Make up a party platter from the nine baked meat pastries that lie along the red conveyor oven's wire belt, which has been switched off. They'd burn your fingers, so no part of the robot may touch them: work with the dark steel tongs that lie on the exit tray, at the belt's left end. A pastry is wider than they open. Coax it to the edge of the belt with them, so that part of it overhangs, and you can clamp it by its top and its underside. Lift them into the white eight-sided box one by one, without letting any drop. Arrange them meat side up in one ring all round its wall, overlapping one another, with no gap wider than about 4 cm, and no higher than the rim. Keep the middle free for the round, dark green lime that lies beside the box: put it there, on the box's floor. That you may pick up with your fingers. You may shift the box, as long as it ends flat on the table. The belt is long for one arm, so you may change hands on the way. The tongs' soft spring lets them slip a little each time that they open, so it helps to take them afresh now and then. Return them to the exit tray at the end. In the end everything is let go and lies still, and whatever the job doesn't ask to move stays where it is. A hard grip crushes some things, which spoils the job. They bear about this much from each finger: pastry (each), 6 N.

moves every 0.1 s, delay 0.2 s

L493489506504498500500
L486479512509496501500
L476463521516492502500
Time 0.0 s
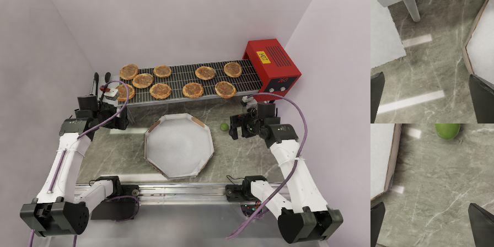C559 R563665344474576560595507532085 L428660351519567571597497476086

L468447530522490504500
L463434538528489506500
L472442532524493505500
L470443534524493506500
L469451534521493507500
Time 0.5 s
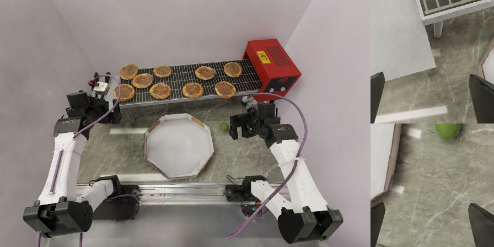C559 R563665344474576560595507532085 L417650358508556583599503488086

L465451538522492508500
L464450540523492508500
L474457530519495507500
L474462533518495507494
L473468536517496507494
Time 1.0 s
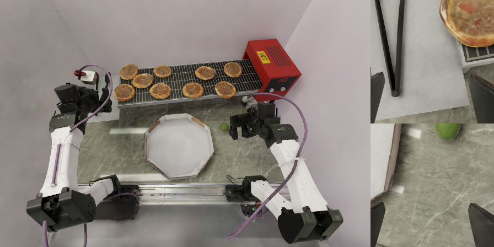C559 R563665344474576560595507532085 L407643368498543590600509498086

L468472543517495508495
L468481546514495507500
L473486546513497507500
L476488545511498506500
L481482533511498506500
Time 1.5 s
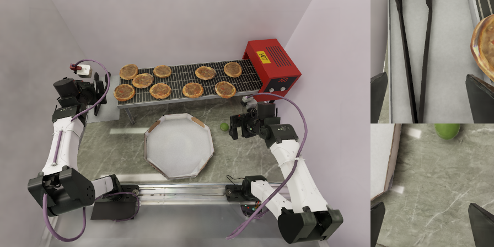C559 R563665344474576560595507532085 L399645381493538592599512503080

L484482530510498505500
L487482526510499505500
L488484526509499505500
L489488525507499504500
L490486521507499504500
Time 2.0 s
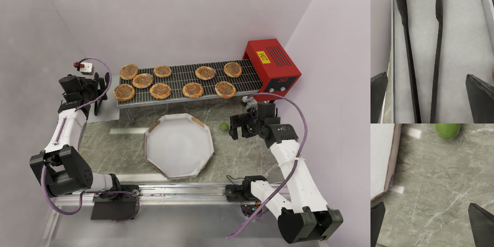C559 R563665344474576560595507532085 L395651390491537593599514504080

L492483519508500504500
L493481516509500504500
L494481515509500504500
L495483514508500503500
L495486513507500503500
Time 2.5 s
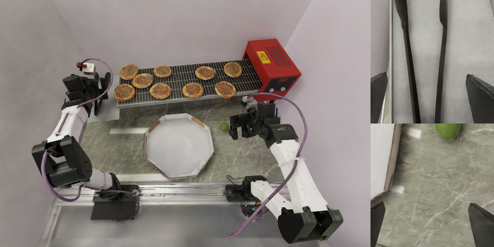C559 R563665344474576560595507532085 L393655394490537592599515504080

L496489513507500503500
L496488511506500503500
L497486510506500503500
L497486508506500503500
L497486507506500503500
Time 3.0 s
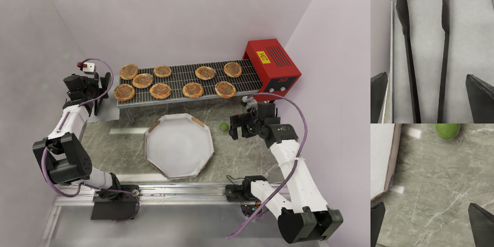C559 R563665344474576560595507532085 L393655395490536593599515505080

L497486507506500503500
L497487507505500502500
L498489506504500502500
L498491504503500501500
L499492503
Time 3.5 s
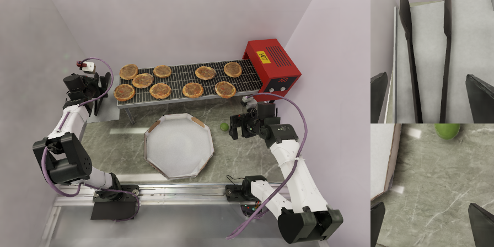C559 R563665344474576560595507532085 L392654397490533594599516505080

L499492502
L500494502
L500495501
L500497501
L500500500
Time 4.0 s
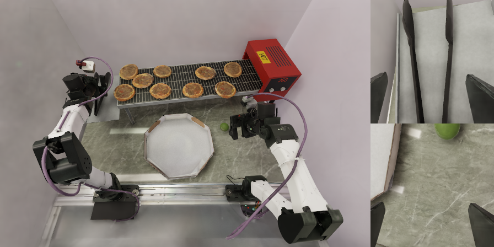C559 R563665344474576560595507532085 L392652398489531594598517506080

hold
L501502499
L501502499
L501502499
L500502499
L500502499
L500502499
L501502499
L501502499
L501502499
L501502499
L501502499
L500505500
L499508501
L498510502499501500500
L499511502
L499512503500501500495
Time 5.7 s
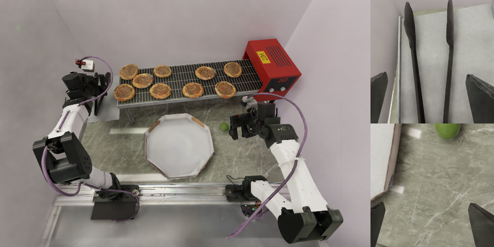C559 R563665344474576560595507532085 L392652398489531594598517506080

L498512502501501501495
L498513502
L498513501
L498514501
L498514501
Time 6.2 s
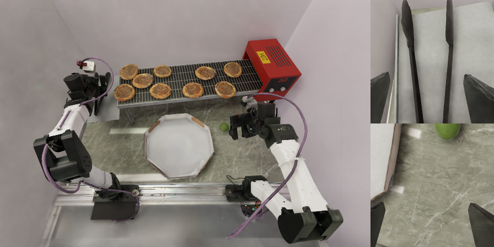C559 R563665344474576560595507532085 L392654399490531594598517505075

L498516500
L498515499
L499515499
L498514499
L498515499
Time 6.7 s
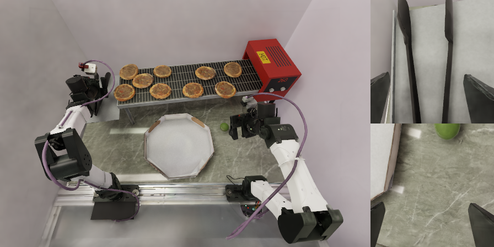C559 R563665344474576560595507532085 L392657399490531594598517505075

L498515499
L498515499
L498514499
L498515499
L498515499
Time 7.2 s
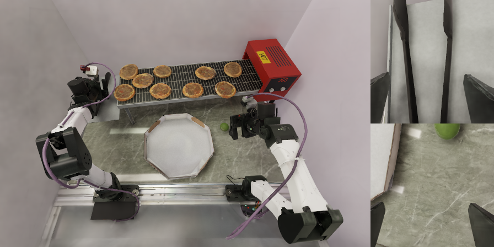C559 R563665344474576560595507532085 L392660399490531595598517505075

L498515499500501500495
L498514499500501500495
L498515499
L498514498
L498515498
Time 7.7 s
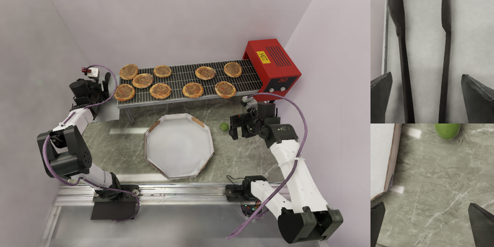C559 R563665344474576560595507532085 L392663399491531595598517504070

L497515498
L497516498
L497516497
L498519496
L498523495
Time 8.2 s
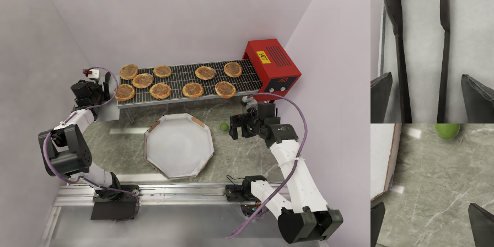C559 R563665344474576560595507532085 L392665400491529595598517504070

L498525495497500499500
L498526495496500499500
L498526494495500499500
L498526493494499499500
L498526492494499499500
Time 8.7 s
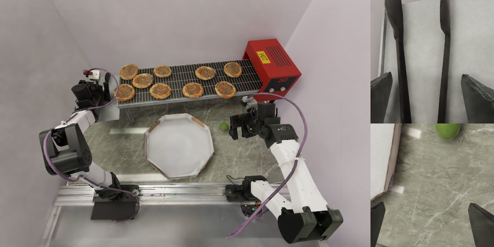C559 R563665344474576560595507532085 L392665401491526596598518504070

L498526492493499499500
L498526492493499499500
L498526492493499498500
L500500500500500500500
hold
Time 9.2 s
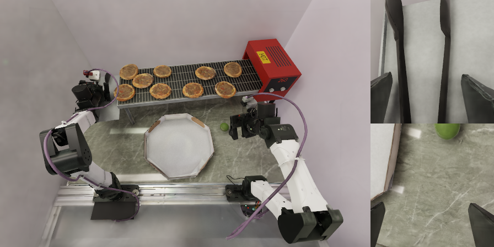C559 R563665344474576560595507532085 L392664401491524597598519505070

hold
hold
L500499500499500500492
L500497500499500500492
L500497500499500500477
L499497500500500500482
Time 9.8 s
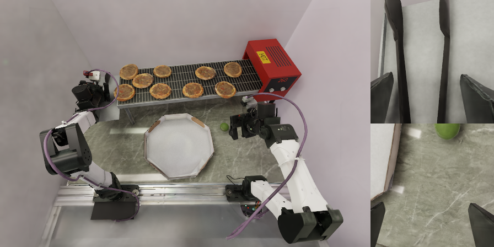C559 R563665344474576560595507532085 L392665401492524597598518504063

L499496500500499500488
L498495501
L498495500
L498495500
L498496500501498495487
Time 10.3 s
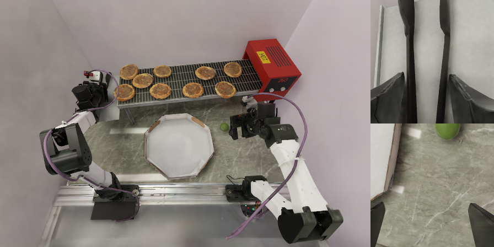C559 R563665344474576560595507532085 L392665401493525597598518503046

L498498500502496490487
L499499501502496487482
L498499501503496485490
L498498501503497489469
L498498502503498492475
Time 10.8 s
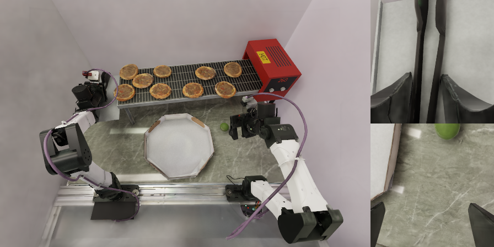C559 R563665344474576560595507532085 L392666400492526596599511506026

L501499502502499494485
L502498502502500496487
L502498502502500496487
L502498502502501497487
L502485502502501497490
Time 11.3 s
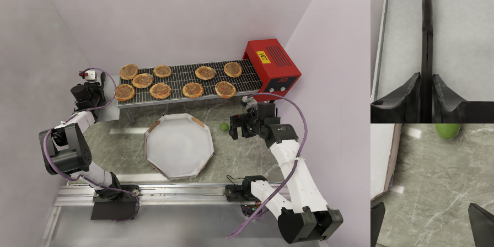C559 R563665344474576560595507532085 L391666400490525596599506509014

L502473502
L503459502
L504446501503501500490
L516433494507500495490
L528421487510498490490
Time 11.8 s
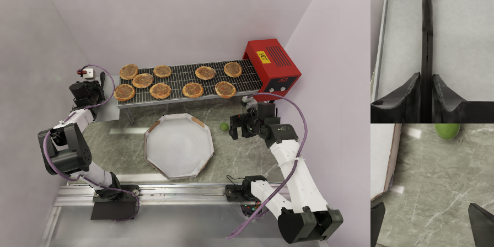C559 R563665344474576560595507532085 L391664401490531595599502510014

L526429488512498491490
L535430486513497487490
L540437484513496483490
L544444480511496480490
L545442479512497480490
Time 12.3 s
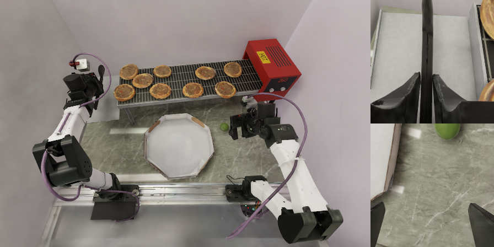C559 R563665344474576560595507532085 L400649396490529595598487514014

L536446481512496482490
L535451481511496482490
L536455481510497480490
L533457483510498483490
L534457481511498481490
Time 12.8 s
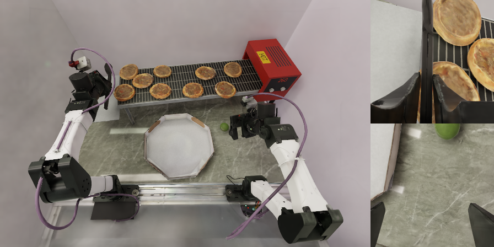C559 R563665344474576560595507532085 L416640389494528596591463517014

L535458479511498480490
L530461482510498483490
L533465480509499481490
L534470479507499479490
L528474482507499482490
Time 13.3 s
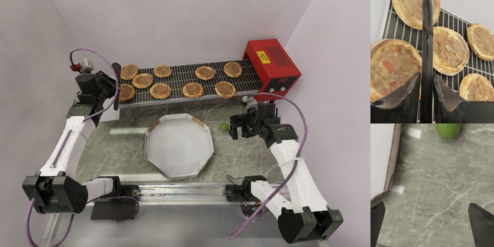C559 R563665344474576560595507532085 L428633383498526597581444517014

L530476480506500480490
L531478478505499478490
L537483475503500475490
L541485473502501473490
L537487474501501472490
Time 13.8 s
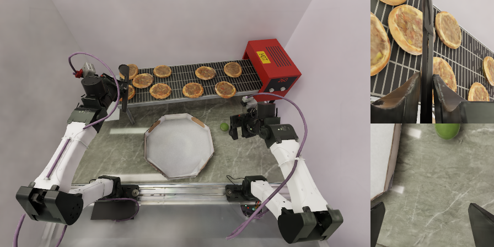C559 R563665344474576560595507532085 L442629376505526596565426516014

L534489476500500471490
L533491477499501471490
L533492477498501471490
L531492479498501472490
L527491481498500474490
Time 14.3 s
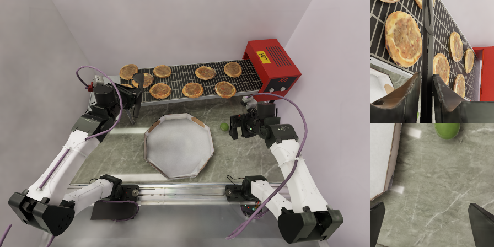C559 R563665344474576560595507532085 L456630368516529594539410521014

L520490485500500478490
L516489488500499481490
L513488489501500484490
L513487491502500486490
L511488491503500488490
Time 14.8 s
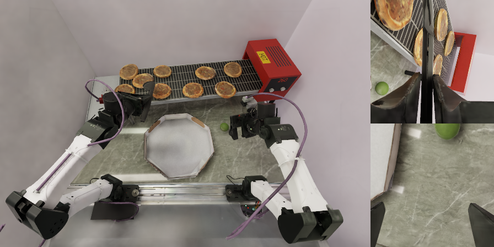C559 R563665344474576560595507532085 L465632363524533592517406529014

L509488492503500489490
L509487492503501490490
L508486493504500490490
L509487492504501490490
L507487493504501492490
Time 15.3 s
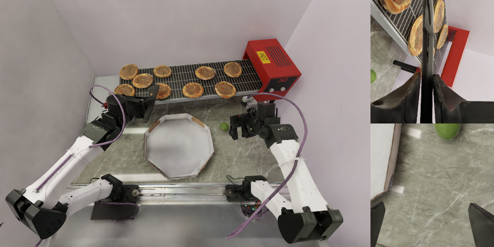C559 R563665344474576560595507532085 L468633361527534590507406533014

L504484495506501494490
L503482497507501496490
L503483497507501496490
L503483496507501497490
L503483496507501497490
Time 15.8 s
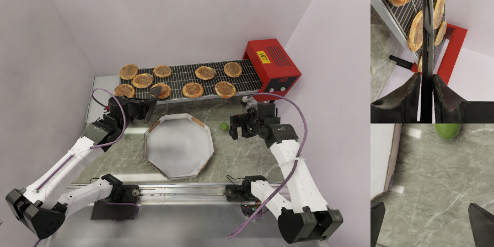C559 R563665344474576560595507532085 L469634360528535589503407536014

L502484497507501497490
L501487500506500498490
L500493502504500499490
L501497502
hold
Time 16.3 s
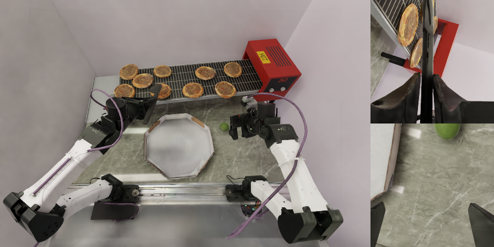C559 R563665344474576560595507532085 L470630359530529591500405530014

hold
L500503500
L500503500
L500503500
L500503500
L500502500
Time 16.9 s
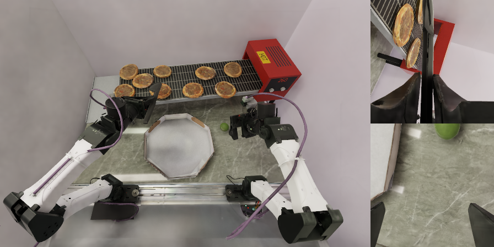C559 R563665344474576560595507532085 L470629359530528591500404529014

L501494511494500501490
L503485521489500502490
L504471536483500503490
L503460543479500502490
L499469540476500502490
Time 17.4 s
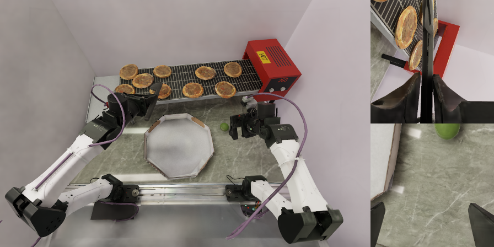C559 R563665344474576560595507532085 L472626366528535589503407536014

L496480531474501501490
L495496518475501501490
L494507512475501501490
L494511508477501500490
L494508507480500499490
